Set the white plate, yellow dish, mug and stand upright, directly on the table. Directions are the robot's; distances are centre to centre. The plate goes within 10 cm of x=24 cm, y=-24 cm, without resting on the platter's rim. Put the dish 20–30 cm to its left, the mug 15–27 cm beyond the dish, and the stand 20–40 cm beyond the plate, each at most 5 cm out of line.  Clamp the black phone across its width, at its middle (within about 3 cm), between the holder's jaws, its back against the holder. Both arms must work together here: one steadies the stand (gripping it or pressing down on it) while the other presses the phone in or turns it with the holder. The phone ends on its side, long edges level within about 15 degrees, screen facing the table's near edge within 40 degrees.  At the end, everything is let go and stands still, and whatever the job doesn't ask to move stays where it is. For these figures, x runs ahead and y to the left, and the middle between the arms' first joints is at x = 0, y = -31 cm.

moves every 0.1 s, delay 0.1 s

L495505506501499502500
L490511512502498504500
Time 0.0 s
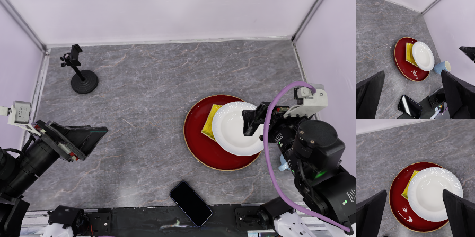C567 R551635311486534593597524506086 L450626298553516583567432470086

L483518519503497507500
L480520524505498509500
L480519526508499510500
L481517526510500511500
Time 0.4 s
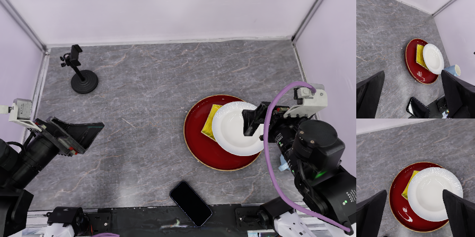C567 R551635311486534593597524506086 L443635304546522586573436478086

L482515526511501512500
L481512526512501512500
L480511527512500513500
L479512528512500513500
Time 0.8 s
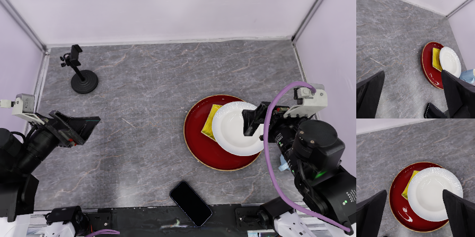C567 R551635311486534593597524506086 L436643312541524588580443479086

L479512528512500513500
L478512528513499513500
L478512528513499513500
L478511528513499513500
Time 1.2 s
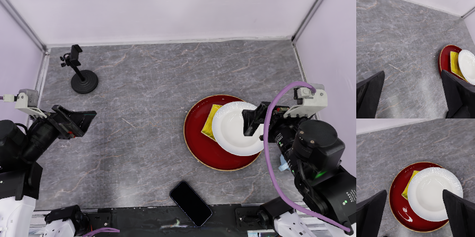C567 R551635311486534593597524506086 L429653320535527590585452481086

L477508529513499514500
L476508530513499514500
L476509530513498514500
L476510530513498514500
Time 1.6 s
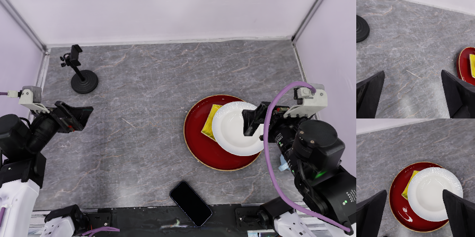C567 R551635311486534593597524506086 L422660328530526592590461481086

L475509530513497514500
L473508531513496515500
L471508531513495515500
L471508531513495515500
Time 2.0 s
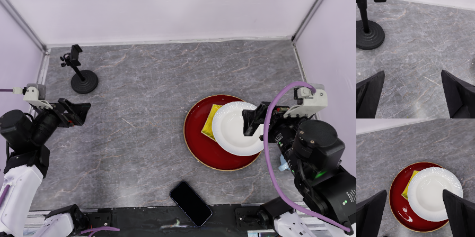C567 R551635311486534593597524506086 L415668336526526593594471482086

L470508531513495515500
L470508531513495515500
L470507531513495515500
L471506531513495515500
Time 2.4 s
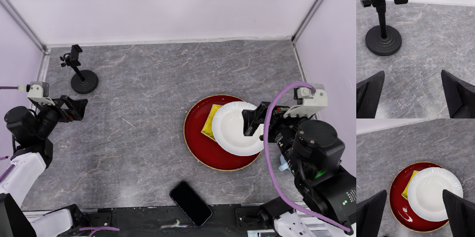C567 R551635311486534593597524506086 L408676344519525595597481485086

L473505533514495514500
L474502535515495514500
L480491529515497511500
L484484531516497510500
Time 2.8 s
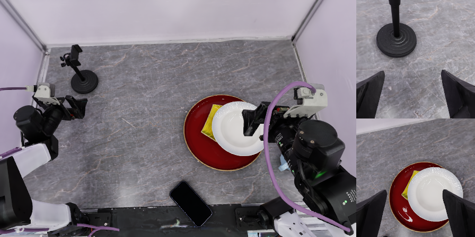C567 R551635311486534593597524506086 L402688350515525596599489488086

L488476533518498508500
L489478535517498508500
L492481527514498506500
L495480524513499505500
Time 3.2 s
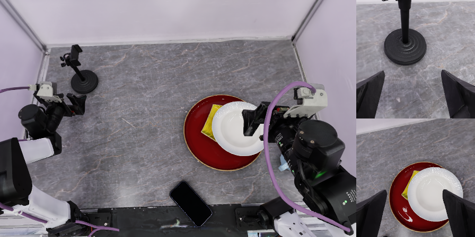C567 R551635311486534593597524506086 L399690356512520597599493489086

L498477523513500505500
L500479524512500504500
L501482522511500503500
L501483520510500503500
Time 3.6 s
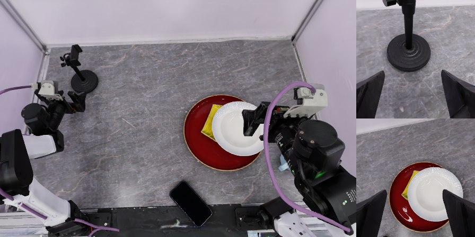C567 R551635311486534593597524506086 L399690359511516598599495489086

L500483520510500503500
L500482520510500502500
L500482518509500502500
L501481515509500502500
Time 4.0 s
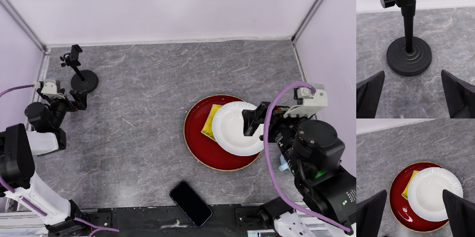C567 R551635311486534593597524506086 L399692362511513598599497489086

L501480513508500502500
L501480512508500502500
L500481511507500501500
L500481511507500501500
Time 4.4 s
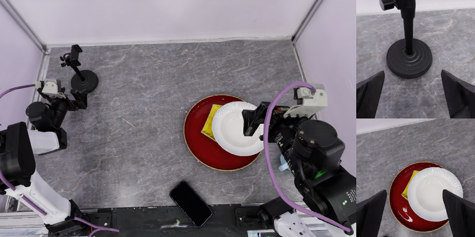C567 R551635311486534593597524506086 L399691363511512599599497489086

L500482511507500501500
L500484509506500501500
L501490505504500500500
L500496502
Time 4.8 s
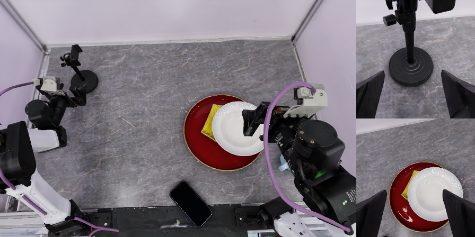C567 R551635311486534593597524506086 L399687365511507599599499489086

hold
hold
hold
hold
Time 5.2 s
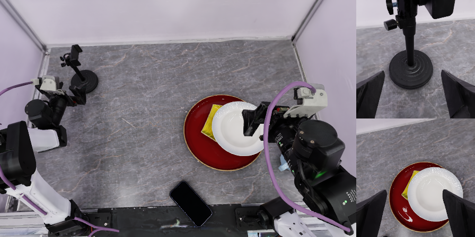C567 R551635311486534593597524506086 L399686366511506599599499489086

L500501507
L499501515
L499502524
L500505529
L501508519496500500500
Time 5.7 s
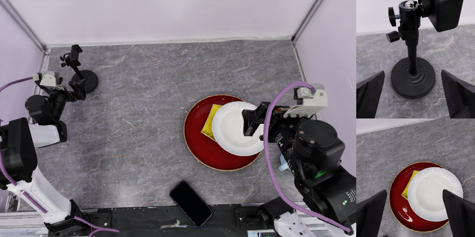C567 R551635311486534593597524506086 L398684373511503599599500489086

L502511517495500499500
L502512514495500499500
L502511517496500500500
L502512511496499499500
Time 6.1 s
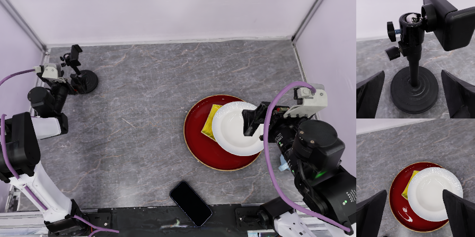C567 R551635311486534593597524506086 L398685379511503599599500489086

L502512509495499499500
L502510508496499500500
L501508509496500500500
L502509508496500500500
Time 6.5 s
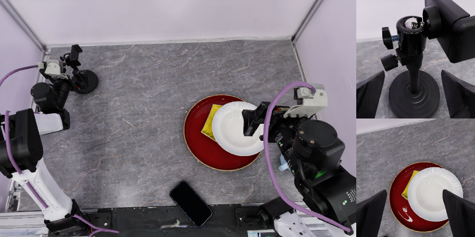C567 R551635311486534593597524506086 L399686382511504599599500489086

L501510507496500500500
L502510507496500500500
L502510507497500500500
L501509504497500500500
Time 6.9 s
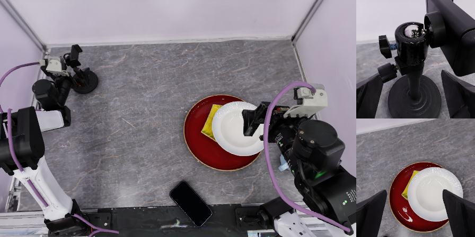C567 R551635311486534593597524506086 L399687385511504599599500489086

L501508501497500500500
L500507499497500500500
L500505499
L500506499497500500500
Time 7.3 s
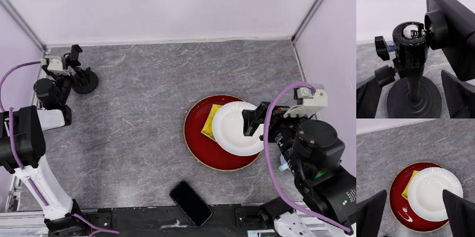C567 R551635311486534593597524506086 L399687386511504599599500489086

L500506499497500500500
L500505499
L500503499
hold
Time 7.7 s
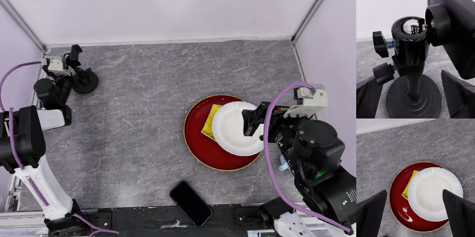C567 R551635311486534593597524506086 L399689385511507599599499489086

hold
hold
L500498500
L500497500
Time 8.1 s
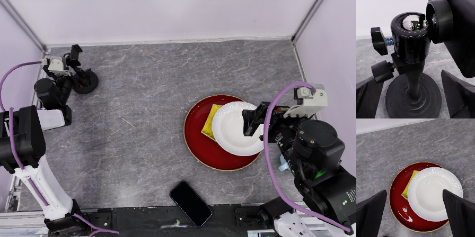C567 R551635311486534593597524506086 L399689385511507599599499489086

L500497500
L500497500
L500498500
L500498500
L500498500501500500460
L500498500501500500460
L500498500501500500460
L500498500501500500460
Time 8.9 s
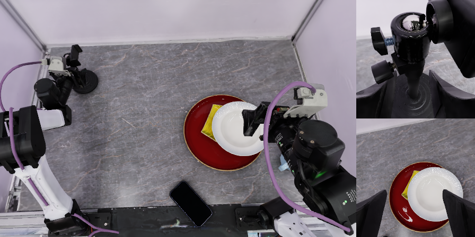C567 R551635311486534593597524506086 L399689385511507599599499489043

L500498500501500500460
L500498500501500500474
L499498500500500500485
L500498500500500500485
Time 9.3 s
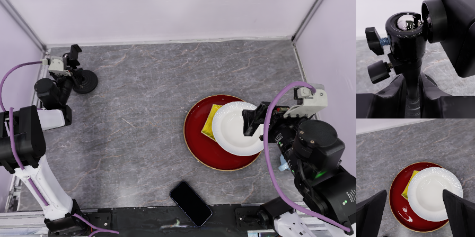C567 R551635311486534593597524506086 L399689385511507599599499489016

L500498500500500500485
L500489500
L500480500
L500467500
L500454500
L500456501
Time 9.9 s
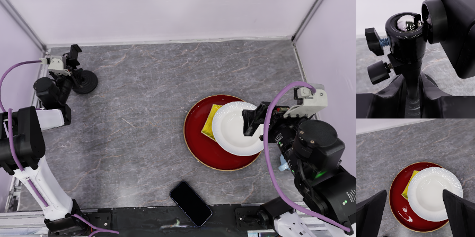C567 R551635311486534593597524506086 L399689384511512599599498489016

L499457504506500501490
L499458507509500501490
L498457508511500502490
L499457508511500502490
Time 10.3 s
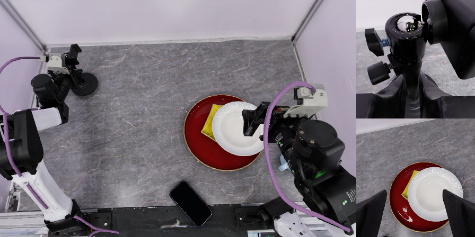C567 R551635311486534593597524506086 L400689383511517598599496490016

L499458507511500502490
L499458507511500502490
L499460507511500502490
L499468506510500502490
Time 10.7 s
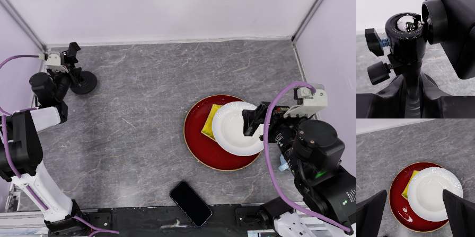C567 R551635311486534593597524506085 L399683384511514598599497490016

L499481504507500501490
L500494502504500500490
L500503500
L500506500
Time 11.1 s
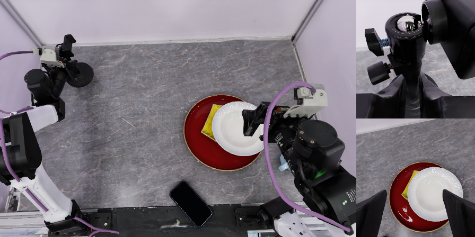C567 R551635311486534593597524506086 L399677385510507599599500490016

L501507500
L500508499
L500509499
L500510499
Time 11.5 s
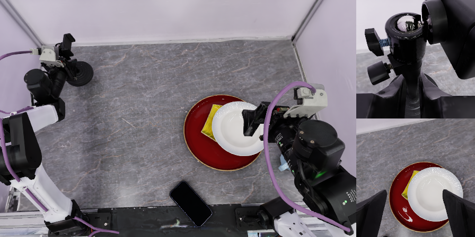C567 R551635311486534593597524506086 L399676386510505599599500490016

L500510499
L500510499
L500510499
R492503505500500504500 L510510499497505500490
R484505510499500508500 L520510498497510500490
R473509516498500514500 L532508498498516500490
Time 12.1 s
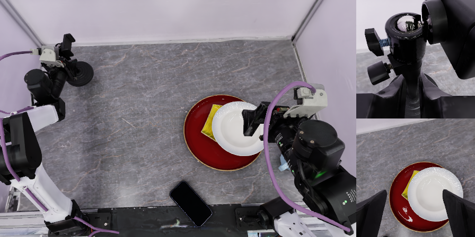C567 R550635311485535593597525506086 L400677386512506599599499488016

R466511522498502518500 L544506497498522500490
R464510525499503521500 L552506497498525501490
R463506526501504523500 L554504498499527501490
R464502526502505525500 L554501499500527501490
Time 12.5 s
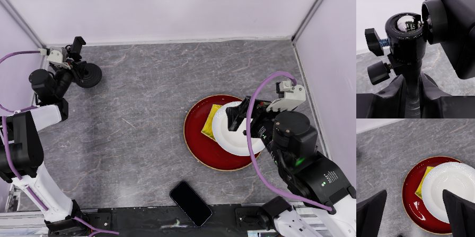C567 R539642316479540589592538505086 L412678385530507595595497470016

R463500526502505526500 L552500499500527501490
R463498526503505526500 L550501497499527501490
R462499527502504526500 L550502496499527502490
R462501527502504525500 L551504495498527502490
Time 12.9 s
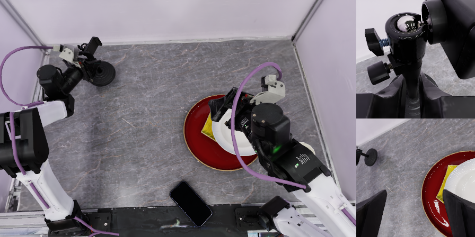C567 R528646323474538589583556501086 L425677386552504586586498448016

R461499526502504526500 L551507494497527502490
R460499525502503526500 L551508493496527502490
R461499525502503526500 L550510492496527502490
R461498525502503526500 L549510492495527502490
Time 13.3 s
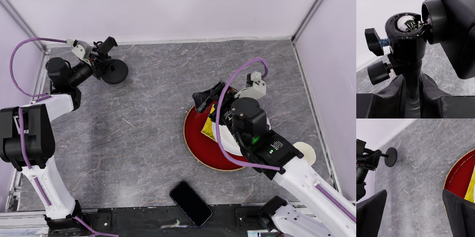C567 R516650329469536588570571496086 L440676387570503571571500430016

R461498525502503526500 L548510491495527502490
R460498524502503527500 L548511490495527502490
R460498524502503527500 L547512489494526502490
R460497523502502527500 L547513488494526502490
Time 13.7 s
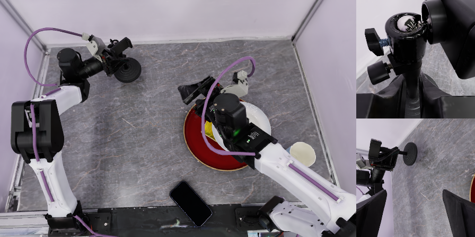C567 R505655336464532588555583492086 L454676387585502553552502415016

R461497523502502527500 L546514488493526502490
R461494523502502527500 L541519487493524502490
R460490524503502527500 L535525487492522502490
R459486524503502528500 L522533487491516502490
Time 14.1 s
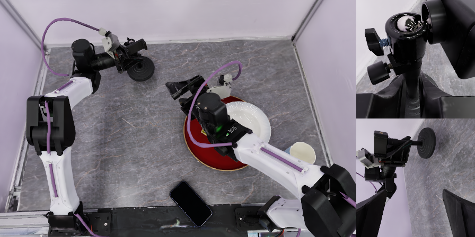C567 R494663342461530587539591486086 L467677387594502533533505406016

R458480526504502529500 L512538488491511502490
R460480528505503527500 L504539489491507502490
R462482529505503525500 L501537491492505502490
R474481521505502519500 L501527492493504501490
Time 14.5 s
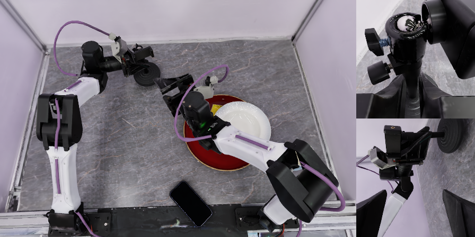C567 R482666349457524587520597483086 L470686386596504527527502404016

R480483521505502516500 L501518493494503501490
R484483520505502513500 L501510493495503501490
R483484523505501511500 L501508492495503501490
R488487517504501508500 L501509492494503501490
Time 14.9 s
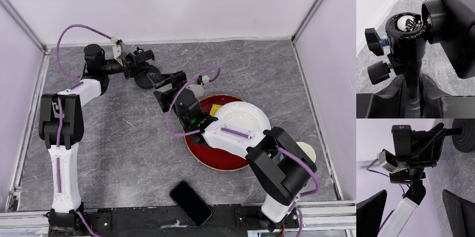C567 R477667354456520588510598483086 L470688386596504527527502404016

R491489515504501506500 L501509492494503501490
R493488513504500506500 L501509492494503501490
R492488515505500506500 L501508493494503501490
R493490514504500505500 L500508494494502500490
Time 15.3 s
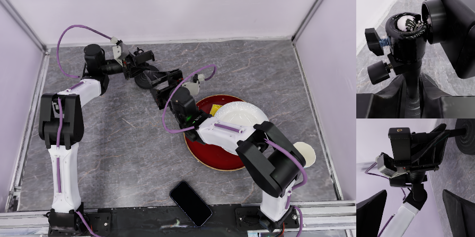C567 R474669357456519588509598483086 L470689386597504525525503403016

R494490513504501504500 L500508495493501500490
R495488513504501504500 L500508496493501500490
R495487513504500505500 L500508496493500500490
R496488513504500505500 L500507496494500500490
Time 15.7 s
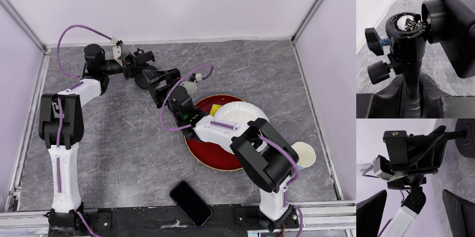C567 R473671359456519588509598484086 L470689385597504524524502403016

R497488511503500504500 L500507497495500500490
R498487508503500504500 L500507498495500500490
R497485506503500504500 L500506498495500500490
R497485505503500504500 L499506498496500500490
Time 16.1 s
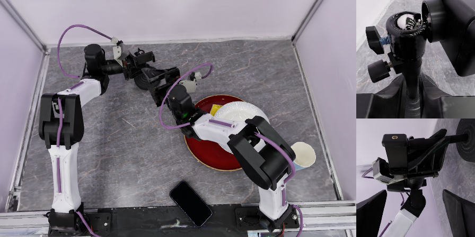C567 R473671360457518588508598484086 L470689385597505523523501403016

R497485505503500504500 L499505499496500500490
R498486505503500504500 L499505499
R498488504503500503500 L499505499
R499493503502500502500 L499504499
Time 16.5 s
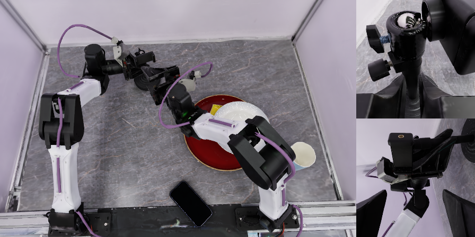C567 R472668361456516589506599485085 L470689385597505523523500403016

R500497502 L500504499
L499504499
L499504499
L500504499
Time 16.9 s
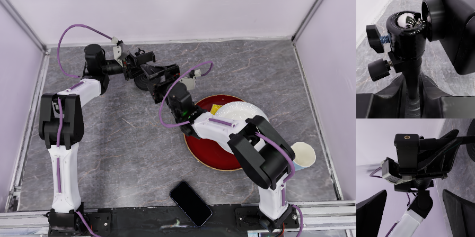C567 R472668362456514589505599486086 L470689385597505523523500403016

L500504499
L500504499
L500503500
L500503500
L500503500
L500503499
L500504499
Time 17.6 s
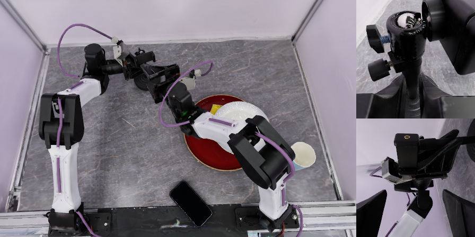C567 R472668362456514589505599486086 L470689385597505523523499403016

R496498507500501501482 L499503499
R491495514500501501482 L500503499
R488495522500502501487 L500503499
R488499523 L500503499
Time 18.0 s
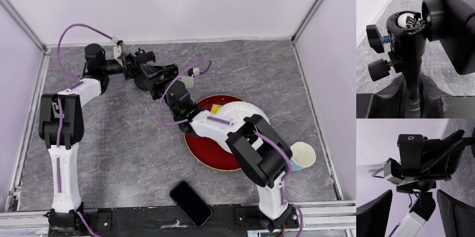C567 R469665365456511589502599488068 L470689385597505523523499403016

R492505521497502499500 L499503499
R497509514496502498500 L500503499
R499511512496502498500 L500504499
R499510510496501498500 L500503499
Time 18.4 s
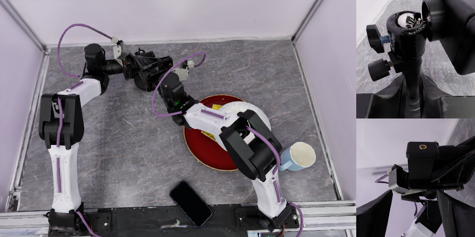C567 R466664370457511589501599489068 L470689385597505523523499403016

R498509511497501498500 L500503499
R498509510497501498500 L500503499
R498509509497501498500 L500503499
R497509509497500498500 L500503499
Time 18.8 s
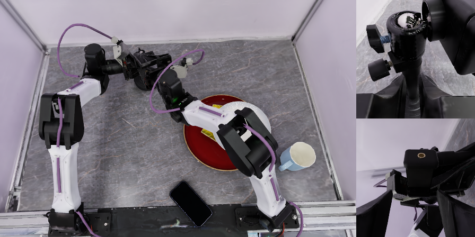C567 R465665374457511590501599488068 L470689385597505523523499403016

R497508509497500498500 L500503499
R499508507497500498500 L500503499
R500508504497500498500 L500503500
R500507501497500498500 L500503499
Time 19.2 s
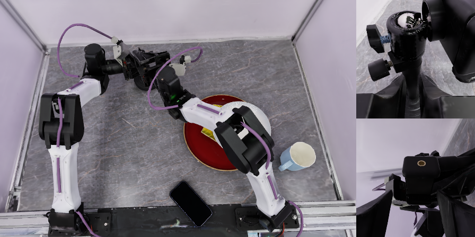C567 R464665376458511590501599488068 L470689385597505523523499403016

R500507500497500498500 L500503500
R500506500497500498500 L500502500
R500506500497500498500 L500502500
R500505500 L500502500
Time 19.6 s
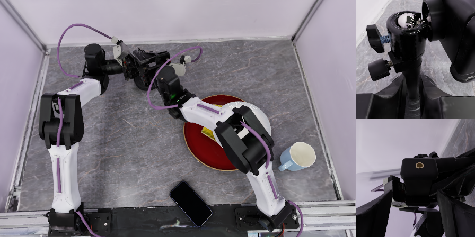C567 R464666376458513590502599487068 L470689385597505523523499403016

R500504499 L500502500
L500502500
L500502500
L500502500
